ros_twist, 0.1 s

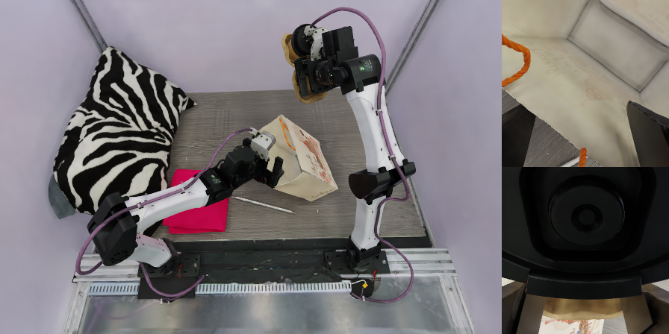R 444 -153 360, 72 27 -64, 35 -94 0, 62. L 273 -35 195, 65 -65 -40, -66 -74 13, 87. Camera -170 9 952, 50 2 -87, -1 -100 -3

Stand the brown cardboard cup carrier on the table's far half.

right_twist: {linear: {x: 0.000, y: 0.000, z: 0.000}, angular: {x: 0.00, y: 0.00, z: 0.00}}
right_gripper: {position: 0.087}
left_twist: {linear: {x: 0.025, y: 0.078, z: -0.139}, angular: {x: 0.30, y: 0.27, z: 0.03}}
left_gripper: {position: 0.087}
